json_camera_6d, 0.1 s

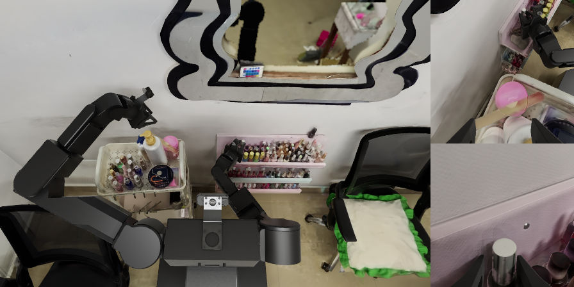R 139 1 1369, 56 -58 59, 82 49 -30, 25. L -234 -97 974, 53 13 84, 50 75 -44, 42. Camera 1218, 1 -53 -85
{"right": {"position": [0.139, 0.001, 1.369], "rotation": [0.118, -0.647, -0.753, 0.817, 0.495, -0.296], "gripper": 0.025}, "left": {"position": [-0.234, -0.097, 0.974], "rotation": [0.683, -0.651, -0.332, 0.501, 0.747, -0.437], "gripper": 0.042}}

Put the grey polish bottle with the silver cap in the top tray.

{"right": {"position": [0.141, 0.001, 1.371], "rotation": [0.115, -0.648, -0.753, 0.817, 0.493, -0.299], "gripper": 0.025}, "left": {"position": [-0.234, -0.097, 0.974], "rotation": [0.683, -0.651, -0.332, 0.501, 0.748, -0.437], "gripper": 0.041}}
